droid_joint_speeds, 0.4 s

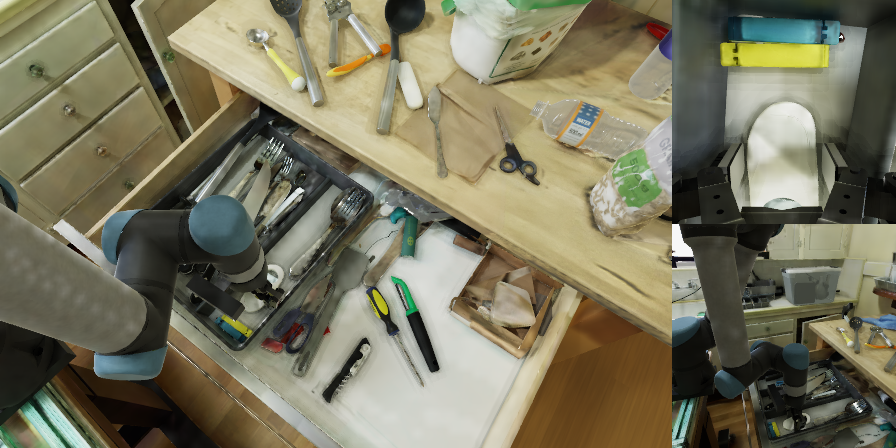R joints -229 -58 144 -176 -90 124, 333 -176 -170, 0 0 -100, -13 99 0, 52. Camera 232 -451 612, 35 29 -89, 64 -76 1

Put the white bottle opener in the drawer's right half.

[0.00, 0.00, 0.00, 0.00, 0.00, 0.00, 0.43]
